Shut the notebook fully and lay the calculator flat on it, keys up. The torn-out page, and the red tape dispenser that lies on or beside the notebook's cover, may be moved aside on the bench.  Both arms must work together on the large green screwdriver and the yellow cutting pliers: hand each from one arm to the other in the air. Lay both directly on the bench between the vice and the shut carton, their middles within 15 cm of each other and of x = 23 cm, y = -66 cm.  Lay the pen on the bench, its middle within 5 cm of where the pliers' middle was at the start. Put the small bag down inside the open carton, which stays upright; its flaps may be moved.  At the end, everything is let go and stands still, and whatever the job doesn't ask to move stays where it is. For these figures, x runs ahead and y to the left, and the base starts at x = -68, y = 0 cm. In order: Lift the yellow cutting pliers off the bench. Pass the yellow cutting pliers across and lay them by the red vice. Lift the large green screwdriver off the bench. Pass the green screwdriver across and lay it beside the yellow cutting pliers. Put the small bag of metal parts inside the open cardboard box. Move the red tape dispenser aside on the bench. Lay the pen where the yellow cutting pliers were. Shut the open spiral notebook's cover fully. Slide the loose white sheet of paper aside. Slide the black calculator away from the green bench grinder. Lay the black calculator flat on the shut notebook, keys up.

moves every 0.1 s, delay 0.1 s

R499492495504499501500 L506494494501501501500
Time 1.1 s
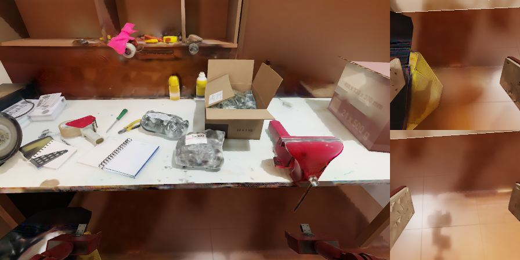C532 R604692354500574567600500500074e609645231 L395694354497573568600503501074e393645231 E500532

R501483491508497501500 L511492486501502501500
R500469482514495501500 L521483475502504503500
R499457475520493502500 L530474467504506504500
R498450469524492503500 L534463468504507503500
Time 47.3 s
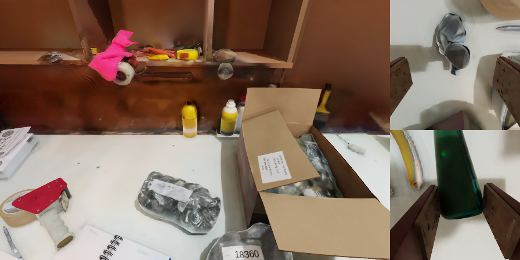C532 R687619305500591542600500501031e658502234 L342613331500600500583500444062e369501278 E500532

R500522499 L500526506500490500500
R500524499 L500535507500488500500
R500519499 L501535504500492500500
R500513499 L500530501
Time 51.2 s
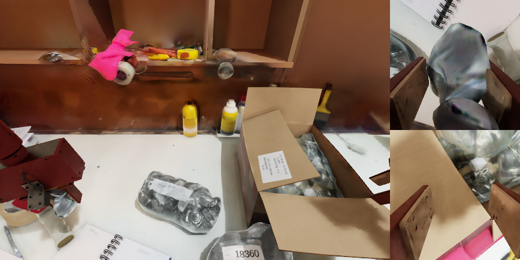C532 R582573314469589533550486585042e616477226 L436585314515597518402516493035e378485257 E500532

R433486488501485498500 L562488486510547506490
R433486488501485498500 L561488486511547506490e522506519
R433486488501486498500e465495503 L561489486511547506490e523507520
R433486488501486498500e463497503 L562489487511546506490
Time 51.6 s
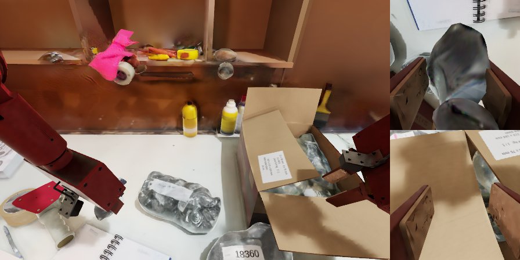C532 R554567308464589527530483594042e604475227 L462580309520596522421503562035e387486263 E500532

R433487488501485498500 L562489486511546505490
R433487488501485498500 L558489486511543505490
R434487487501486498500 L554490488510540505490
R438488488501487498500 L540493491507529504490
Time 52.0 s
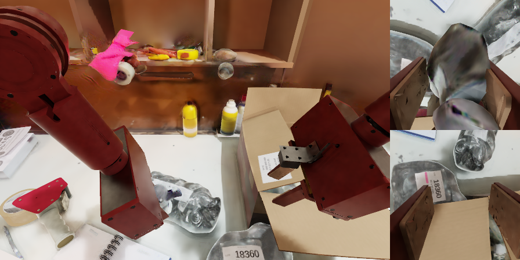C532 R525561303461590521508481598042e591474230 L487575304527594522476484596035e398489270 E500532

R443489489501487498500 L526496493505519502490
R458492492501491499500 L512498497503509501490
R472495495500494499500 L503500499
R487498497500497499500e499502510
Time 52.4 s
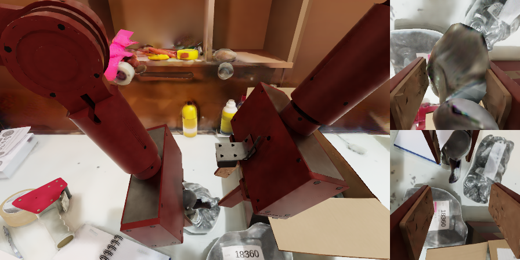C532 R508557300460590517495480598042e582475233 L494575301528594521493480598035e404491272 E500532

R496500499e504500506
hold
hold
hold
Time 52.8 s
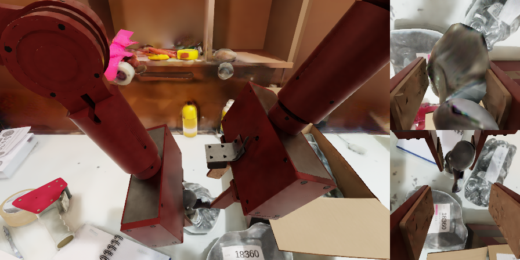C532 R506557299461591516493480598042e581476236 L494575302528594521493480598035e404491272 E500532

R499508501
R498516503500499501500
R496523505
R494527505499500501500
R493524504e499504519
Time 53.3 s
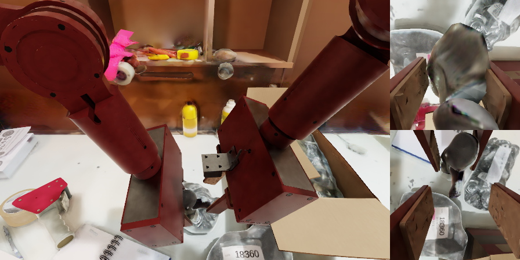C532 R504565301459590516493480598042e580477239 L494575302528594521493480598035e404491272 E500532

R493519503e500504517
R496509501500499500460
R499502500500500500460
R500500500500500500484
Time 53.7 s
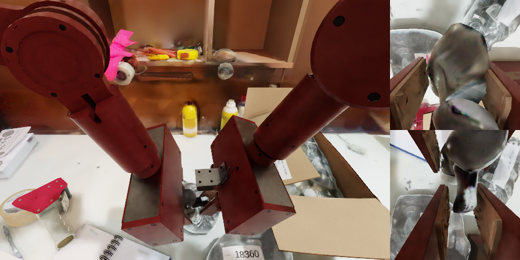C532 R502571302459590515493481598014e579478244 L493575302528594522492480598035e404491272 E500532

R500500500500500500487
R500500500500500500488
R501500500500500500489
R500500500500500500489
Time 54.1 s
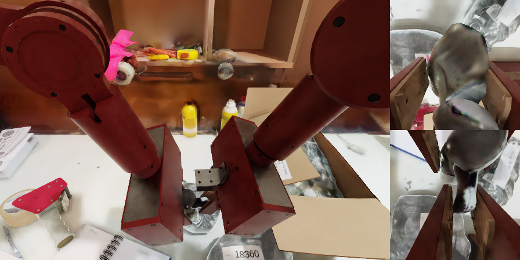C532 R502571302459590515493481598012e579478244 L493575302527594522492480598035e404491272 E500532

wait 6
L500500500500500500523
L500499500500500500523
L500499500500500500515
hold
hold
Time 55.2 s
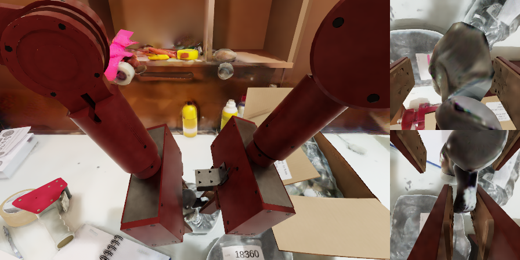C532 R502571302459590515493481598012e579478244 L493575302528594522493480598058e404491272 E500532

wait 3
L497491498
L495481496
R511497505501501499490 L477481500498488499510
R522495511501502497490 L459485505495476499510
R534493517502503496490e521498504 L446501513494466498500
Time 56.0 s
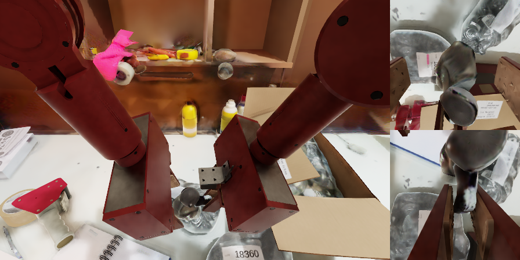C532 R505570303460591515493481598011e581478244 L487568302526594522480482596066e399489269 E500532

R542492521502503495490e525498504 L440516518493459498500
R552490526502504494490 L438521520492457498500
R558489529503505493490 L438521520492457498500
R561488530503505493490 L438522519492457498500
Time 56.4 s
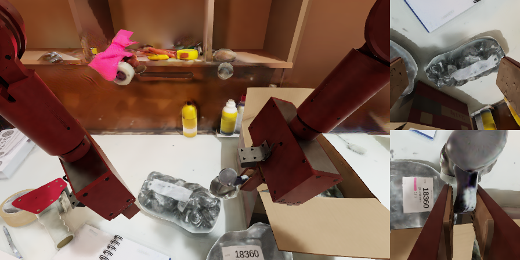C532 R524567313469593520497478597011e590477245 L461575309514596523427494569068e389486263 E500532

R561488530503505493490 L438522519492457498500
R561488531503505494490 L439522519492456498500
R561488530503505493490 L439522519492456498500
R561488530502505493490 L438522519492457498500
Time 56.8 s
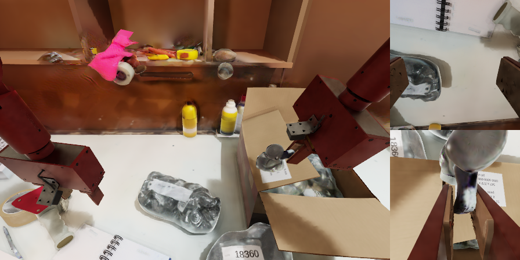C532 R554561328482595527501473596011e599477246 L431586318502599516400502501068e381486262 E500532

R560488530502505493490 L439522519492457498500
R561488530503505493490 L439523519492457498500
R561488530503505493490 L440525519492457497500
R554490527502505494490 L453533514493466498500
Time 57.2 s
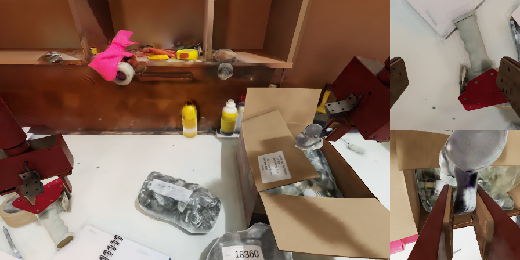C532 R579556341494595532505469595011e605479250 L405595326499600505420502440068e377490266 E500532

R547492523502504495490 L465542510495475499500
R537493518502503496490 L483536505498487499500
R530494514501503497490e501502506 L496527500
R515497507e498500503 L500514499
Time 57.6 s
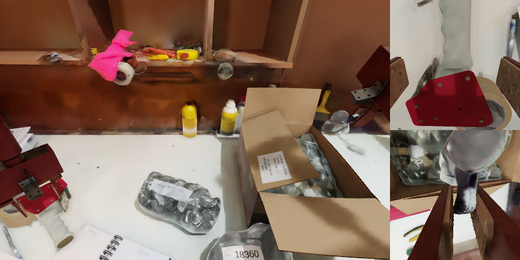C532 R596553349502594534507466594011e608480253 L397609329500600501435501424068e374495273 E500532

R504500502 L500504500
hold
hold
hold
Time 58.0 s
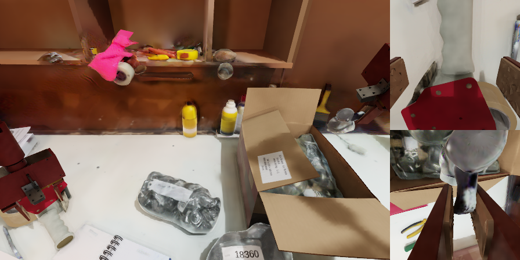C532 R598553350502594534508466594011e608481255 L397611328500600500435500424068e374497274 E500532

hold
R499510504 L500509497499501500500
R499521508501499499490 L501518495499502501500
R500535513 L501530495
R501543516 L501538496
R502548517 L500532497
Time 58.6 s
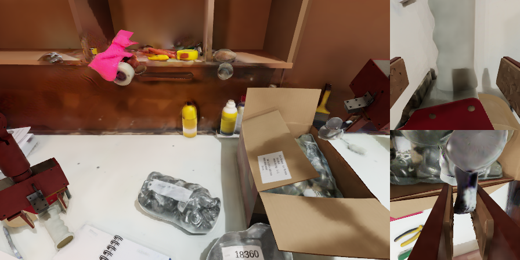C533 R599565352502594535507465593011e609483258 L399622325500600500434500425068e376500277 E500532

R502549518 L500523498
R502549517 L500511499500501500460
R502549517 L500503500500501500460
R502544515 L500500500500500500460
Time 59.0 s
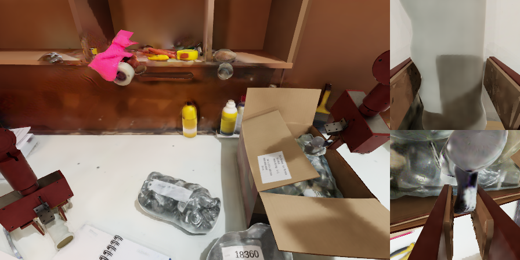C533 R600583359503594535507465593011e609488267 L399627324500600499434499425047e376503280 E500532

R501539513 L500500500500500500460
R501526509 L500500500500500500460
R501518505
R499508502499500500516
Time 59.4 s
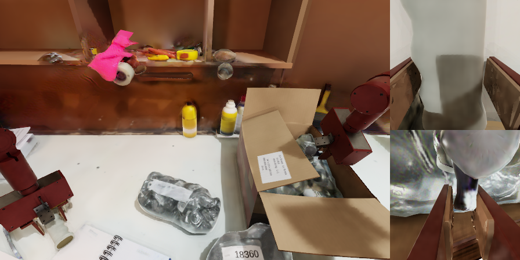C533 R602596364504593536508464593012e608494275 L399627324500600499434499425047e376503280 E500532

R499503501499500500516
R498501500500500501506
hold
hold
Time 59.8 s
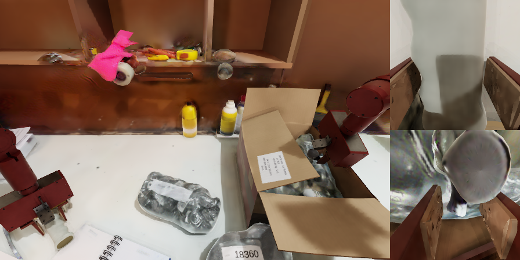C533 R601598364503594535508465593028e607495277 L399627324500600499434499425047e376503280 E500532

hold
hold
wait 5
R500492497 L500491500
R500483494 L500483500
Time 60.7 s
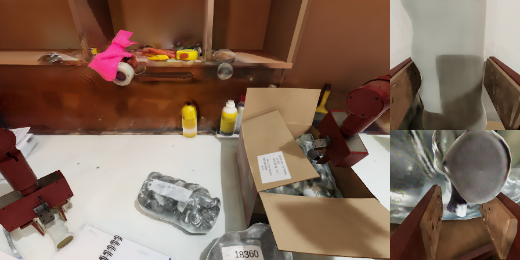C533 R601597364503594535508465593028e608493275 L399627324500600499434499425047e376503280 E500532

R498464488 L496481518
R498449482 L492483535
R498438479 L490493547501498500490
R498435477 L490501551
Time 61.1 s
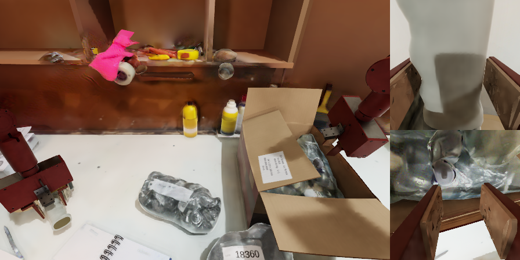C532 R598582360503594534507466594028e607488269 L394621336500600500434500425047e374504283 E500532

R491436474 L493514532
R485438472 L498524512
R471449469 L500520503
R459459466 L500512501
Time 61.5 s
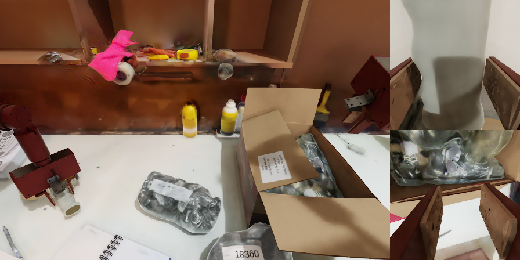C532 R593556349502594534508465594028e605480254 L392626347500600499435499424047e376513290 E500532

R454468467 L500505500
R454474469e469491474
R466483477e476495482
R477488485
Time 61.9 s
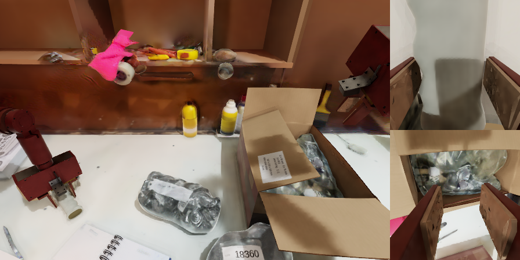C532 R572543335502594535507465594027e595476243 L392628347500600499435499424047e376514291 E500532

R490494493
R497498498
hold
hold
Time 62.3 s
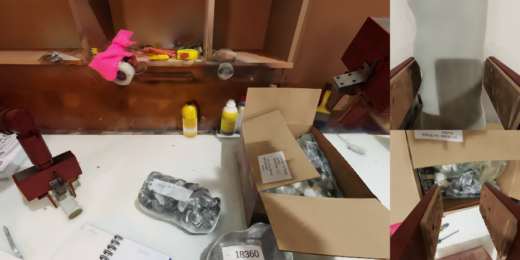C532 R570541333502594535507465594027e593475240 L392628347500600499435499424047e376514291 E500532

L500500500500499500522
L500500500500499500522
L500500500500500500515
hold
